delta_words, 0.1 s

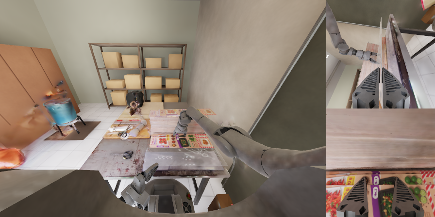R 162 654 675, 2 91 41, 100 -1 -2, 103. L -43 643 370, 62 8 78, 2 99 -12, 8. Base. Camera 718, 0 47 88, 100 -1 0

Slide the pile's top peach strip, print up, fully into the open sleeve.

R left 2 near 1 tipaway 0 close 1 L right 0 tipaway 0 close 8 B500500500
